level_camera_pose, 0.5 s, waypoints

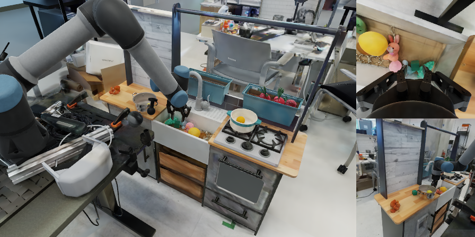R 2 794 1020, -7 100 0, -96 -6 27, 46. Camera 758, 0 62 79, 100 0 0
R501698505493600500404494527046

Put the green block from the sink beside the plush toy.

R500705505493600499404494527046
